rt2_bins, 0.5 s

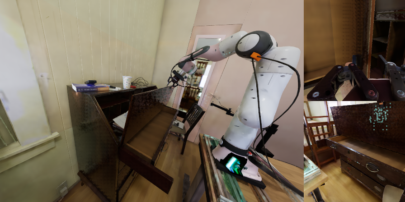R 529 -403 317, 49 -3 -87, 87 -5 49, 46. Camera 348 584 438, 32 -89 -32, -91 -39 16

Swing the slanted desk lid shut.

0 139 127 129 129 131 128 124
